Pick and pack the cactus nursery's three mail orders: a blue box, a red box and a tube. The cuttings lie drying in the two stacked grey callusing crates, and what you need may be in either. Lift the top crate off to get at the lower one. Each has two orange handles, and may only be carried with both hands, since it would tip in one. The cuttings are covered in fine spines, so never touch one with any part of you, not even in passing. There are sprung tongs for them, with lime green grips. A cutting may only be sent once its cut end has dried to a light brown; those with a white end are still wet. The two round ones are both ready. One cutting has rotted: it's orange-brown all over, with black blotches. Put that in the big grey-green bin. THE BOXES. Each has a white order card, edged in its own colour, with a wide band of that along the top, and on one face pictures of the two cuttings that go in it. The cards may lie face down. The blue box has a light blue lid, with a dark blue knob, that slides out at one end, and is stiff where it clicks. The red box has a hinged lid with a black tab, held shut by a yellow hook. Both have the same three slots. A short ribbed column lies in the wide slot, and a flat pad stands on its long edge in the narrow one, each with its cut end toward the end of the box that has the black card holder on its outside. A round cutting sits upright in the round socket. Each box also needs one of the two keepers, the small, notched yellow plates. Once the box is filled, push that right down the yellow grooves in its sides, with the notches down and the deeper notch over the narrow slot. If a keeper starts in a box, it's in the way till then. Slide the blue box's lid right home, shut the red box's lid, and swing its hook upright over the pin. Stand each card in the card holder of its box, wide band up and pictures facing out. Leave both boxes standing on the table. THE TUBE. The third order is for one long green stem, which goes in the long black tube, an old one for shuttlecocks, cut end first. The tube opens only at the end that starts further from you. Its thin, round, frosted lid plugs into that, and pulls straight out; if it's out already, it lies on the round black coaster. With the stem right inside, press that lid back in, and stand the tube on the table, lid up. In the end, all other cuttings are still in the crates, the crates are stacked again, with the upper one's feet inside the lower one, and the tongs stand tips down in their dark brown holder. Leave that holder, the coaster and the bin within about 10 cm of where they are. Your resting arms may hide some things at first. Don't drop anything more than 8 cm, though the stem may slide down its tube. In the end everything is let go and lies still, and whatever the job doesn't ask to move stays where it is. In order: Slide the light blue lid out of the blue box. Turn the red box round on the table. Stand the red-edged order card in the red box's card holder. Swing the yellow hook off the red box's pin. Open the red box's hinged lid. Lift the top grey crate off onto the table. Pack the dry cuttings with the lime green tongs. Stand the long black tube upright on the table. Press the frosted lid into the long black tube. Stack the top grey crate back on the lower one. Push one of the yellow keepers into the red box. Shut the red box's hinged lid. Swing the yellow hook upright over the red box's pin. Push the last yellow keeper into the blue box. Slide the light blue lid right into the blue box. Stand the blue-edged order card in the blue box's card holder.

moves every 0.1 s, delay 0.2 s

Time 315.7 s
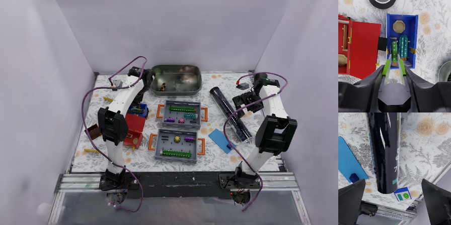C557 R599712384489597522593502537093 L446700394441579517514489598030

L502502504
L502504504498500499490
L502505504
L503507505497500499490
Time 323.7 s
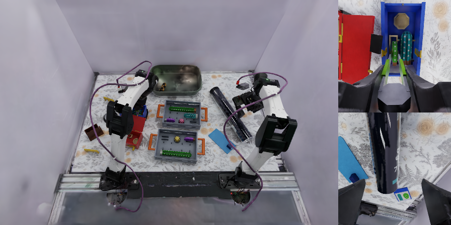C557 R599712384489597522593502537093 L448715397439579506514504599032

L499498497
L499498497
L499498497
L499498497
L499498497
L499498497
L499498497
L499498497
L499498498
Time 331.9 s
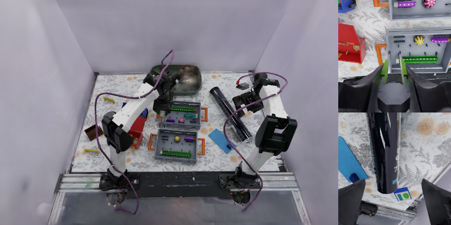C557 R599712384489597522593502537093 L490690372503596527598503479034

L536491492503532493500
L536492491503532493500
L536491491503532492500
L537491492504532492500
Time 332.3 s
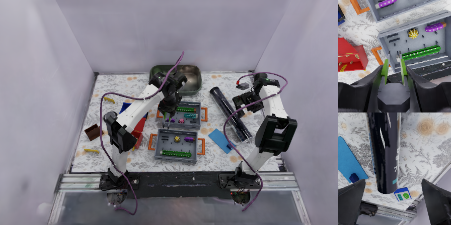C557 R599712384489597522593502537093 L497690369511597524588502453034

L538491492504532492500
L537491491504532491500
L538490490505532491500
L537491490505532490500
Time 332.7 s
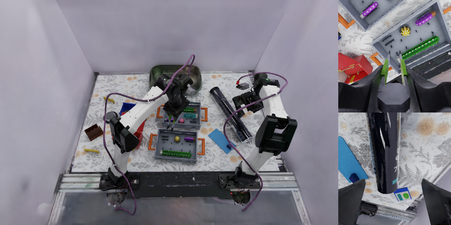C557 R599712384489597522593502537093 L504690367519596519572500431034

L538492490505532490500
L539495490504532490500
L540497490504532490500
L540501489504532490500
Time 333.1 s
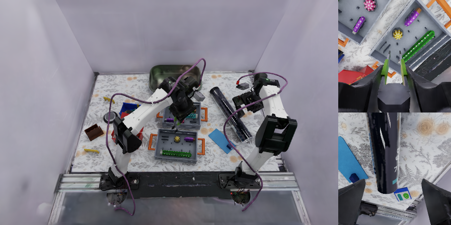C557 R599712384489597522593502537093 L511691364527595514550499414034

L540503488504533490500
L540506488504533490500
L539511487503533491500
L537518487502530492500
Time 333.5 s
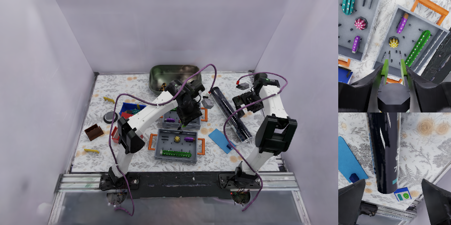C557 R599712384489597522593502537093 L519693361533594508525499403034

L533520488501527492500
L530518489501523492500
L525514492501516492500
L521511494501511492500
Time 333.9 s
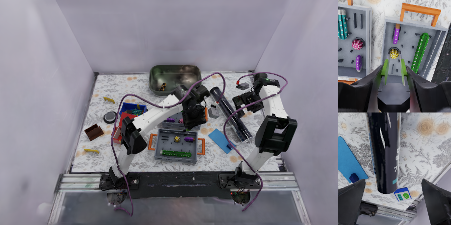C557 R599712384489597522593502537093 L525700358535594500501500400034

L518509494500507493500
L516504494500506492500
L516499495501505491500
L515498494501504492500
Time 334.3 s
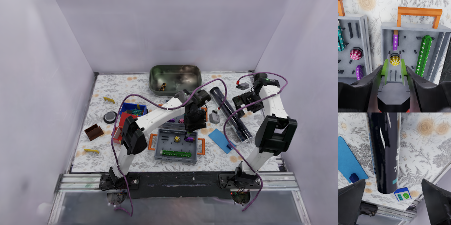C557 R599712384489597522593502537093 L526707358535594497495499400034

L514496494501504492500
L514491494501504491500
L514488494501504491500
L513485493501504491500
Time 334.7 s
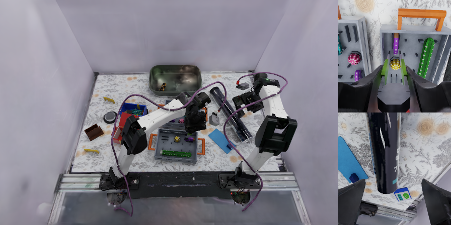C557 R599712384489597522593502537093 L527711359535594497494499400034

L513483493501503491500
L512483493501503492500
L511483492501503492500
L510484493501503493500
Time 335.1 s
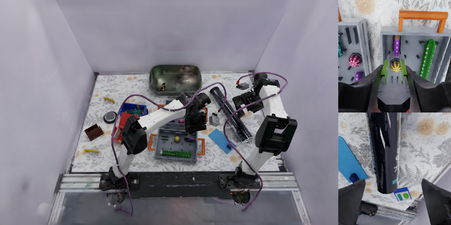C557 R599712384489597522593502537093 L528711359536593497494499400034

L507485494501502494500
L504490497500501496500
L501497500
L500502501
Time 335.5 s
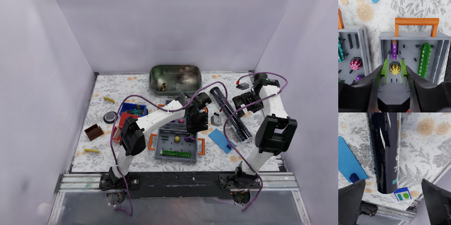C557 R599712384489597522593502537093 L530707357542591497491500400034

L499504502
L499504502
L499504502
L500504501
L500503501
L500503500
L500503501
L500503501
L500503501
L500503501
L500503500
L500503500
L500502500
hold
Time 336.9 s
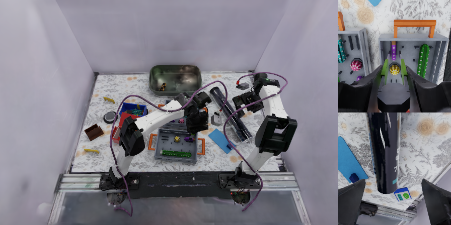C557 R599712384489597522593502537093 L530707356542590496491500400034

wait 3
L500502501
L500505501501501500500
L500505500
L500508500
L500511500
L499510501
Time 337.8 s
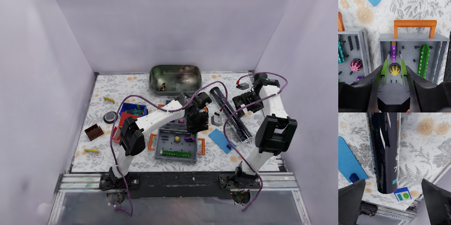C557 R599712384489597522593502537093 L531708356542591496491500400034

L500509501
L501509502502502500500
L500508501
L500509501
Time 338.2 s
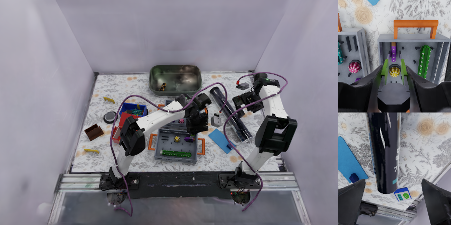C557 R599712384489597522593502537093 L531710356542591495490499400034

L500511501
L499510500
L499508500
L500505501
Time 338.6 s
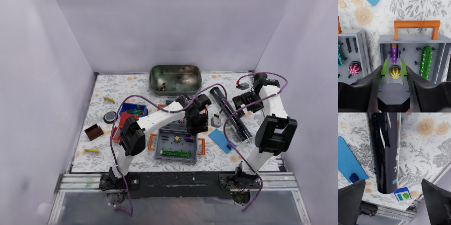C557 R599712384489597522593502537093 L531712357541591495490500401034

L500503501
L499503500
L499503500
hold
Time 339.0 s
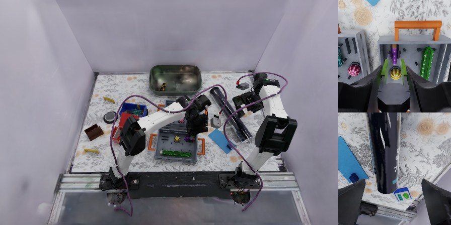C557 R599712384489597522593502537093 L531713357541591496489500401034

L500497500
L501496500
L500496499
L500497499
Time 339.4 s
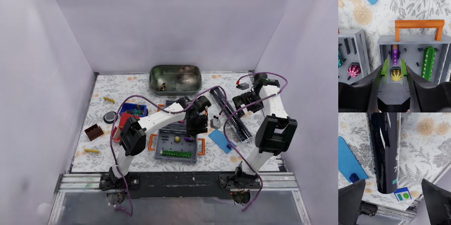C557 R599712384489597522593502537093 L531714357541591496489501401034

L499497499
L499497500
L499497500
L500496500
L500496500
L500496500
L500496500
L500497500
L500497500
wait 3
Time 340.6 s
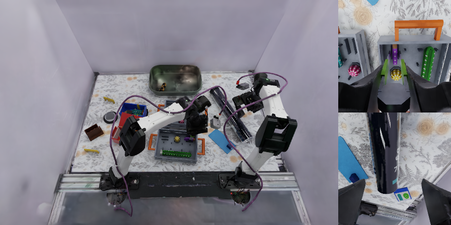C557 R599712384489597522593502537093 L531713357541591496489501401034

hold
L500500500500500500490
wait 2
L500500500500500500492
L500500500500500500492
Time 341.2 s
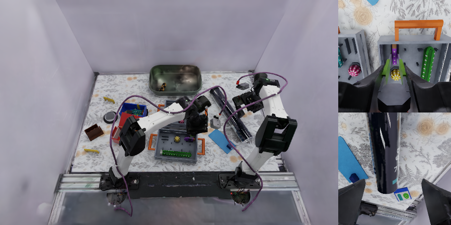C557 R599712384489597522593502537093 L531713357541591496489501401030

L500500500500500500492
L500489500
L500479500
L500464500
L501457500
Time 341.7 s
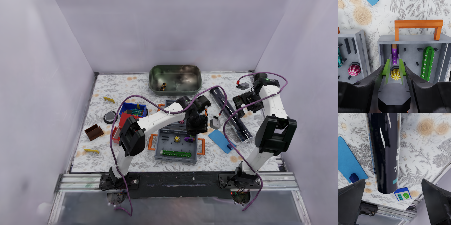C557 R599712384489597522593502537093 L530712357541591496489501401030

L492462500498495503490
L483474499495490507490
L473496499491482511490
L467510500489476513490
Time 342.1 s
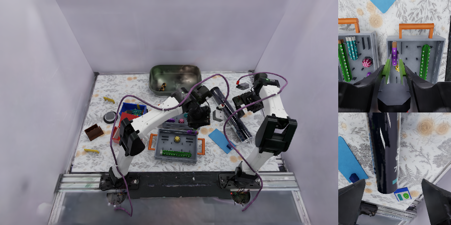C557 R599712384489597522593502537093 L531692357548587501490507401030

L465516503489472513490
L462512507491469512490
L461505507493468510490
L462498506495467507490
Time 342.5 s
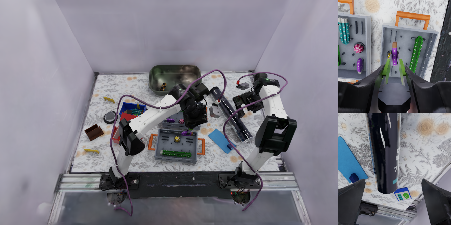C557 R599712384489597522593502537093 L523694357538592502509499400030

L462496505495467506490
L463498505495467506490
L464500506495467507490
L464503506495467507490
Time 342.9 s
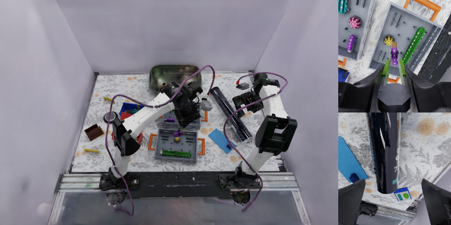C557 R599712384489597522593502537093 L513690358533594509536497407030

L463503505495467507490
L463503505495467507490
L463501505496467506490
L463501505496467506490
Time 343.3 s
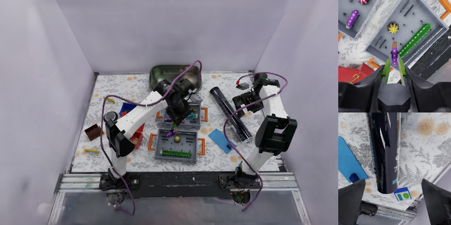C557 R599712384489597522593502537093 L503689360526596515560496420030

L462502504496467506490
L462502504497467506490
L463503504497467506490
L463503504498467506490
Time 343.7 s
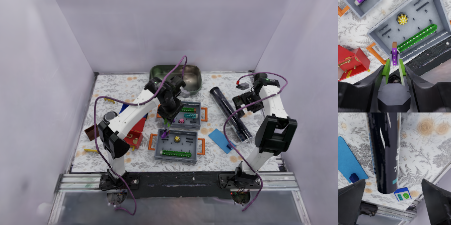C557 R599712384489597522593502537093 L494687361519596519580496440030

L463503505498467506490
L462505505498467506490
L462506505498467506490
L462508505498467506490
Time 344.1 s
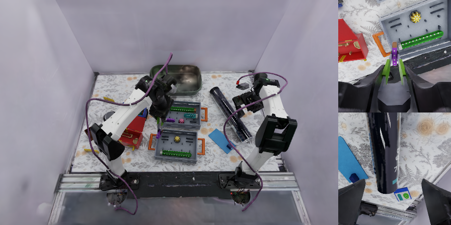C557 R599712384489597522593502537093 L484686362511597523594498465030

L463509505499467506490
L463511505499467506490
L462511504499467506490
L462512505499467506490
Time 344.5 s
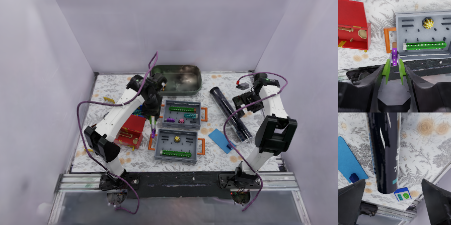C557 R599712384489597522593502537093 L474686362502597525600500493030

L462512505500467506490
L462512505500468506490
L462512505501468506490
L462511505501468506490
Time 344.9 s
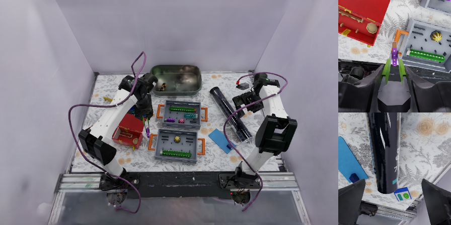C557 R599712384489597522593502537093 L465687363493597525598502521030

L461512506501468506490
L461512506501468506490
L461512506502468506490
L461512506502468507490
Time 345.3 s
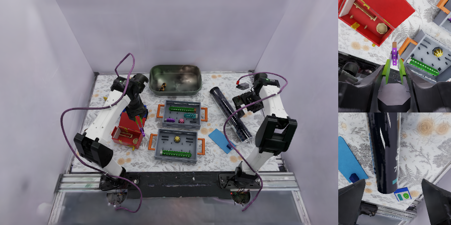C557 R599712384489597522593502537093 L455688364484596524588503547030

L462511506503468507490
L462511507503468507490
L461512507503468507490
L460512507503468507490
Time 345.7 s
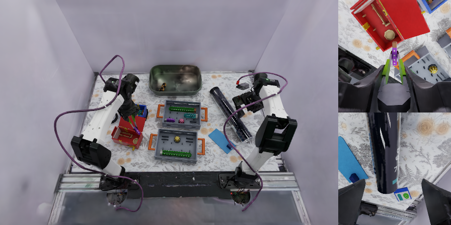C557 R599712384489597522593502537093 L445690364476595521572503570030

L461512506503470507490
L464511505503472507490
L469510505502476507490
L476512504501482507490
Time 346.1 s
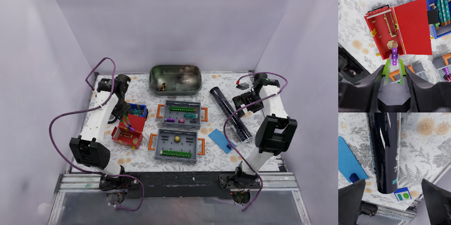C557 R599712384489597522593502537093 L436691365468593516550502586030

L481515503500486506490
L484517502499489505490
L485517502499491505490
L485515503500491505490
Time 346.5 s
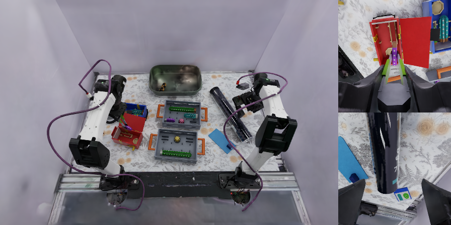C557 R599712384489597522593502537093 L432694366464593513539502592030

L485515502500492505490
L486514502499492505490
L487511502499493505490
L488509502499494505490
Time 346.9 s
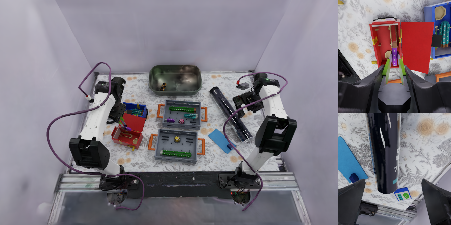C557 R599712384489597522593502537093 L431696366464592513535501594030

L489508501498495505490
L489509500498496505490
L489508499497496504490
L490508499497496504490
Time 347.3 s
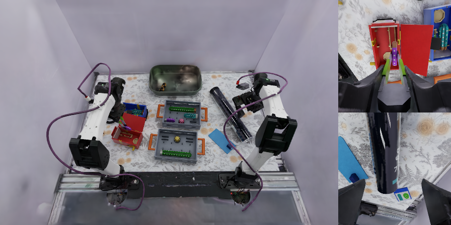C557 R599712384489597522593502537093 L431696367463592513533500594030

L491507499498497504490
L494506500498498503490
L497505500498499502490
L499503501
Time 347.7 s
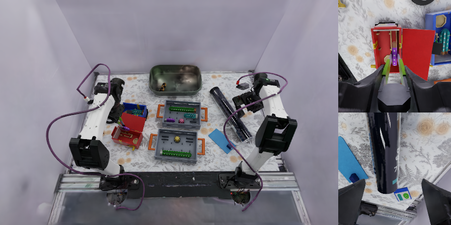C557 R599712384489597522593502537093 L428698366460591511531502595030

L500502501
L501502501
hold
hold
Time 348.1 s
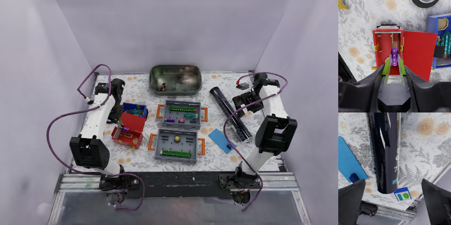C557 R599712384489597522593502537093 L428698366459590510530503595030

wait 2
L499501501
L497503502
L495505503
L496508502
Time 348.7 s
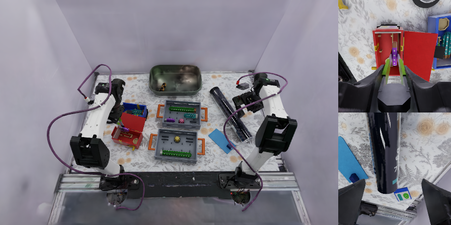C557 R599712384489597522593502537093 L428699366459590510530503595030

L498511501
L500512500
L500511500
L501510500
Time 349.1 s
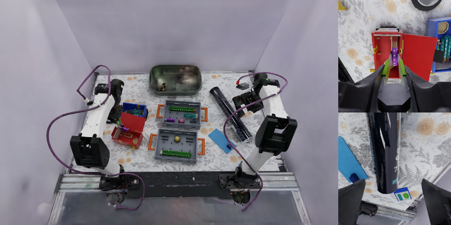C557 R599712384489597522593502537093 L427701367458590510528503596030

L501510500
L501509500
L500509500
L500508500
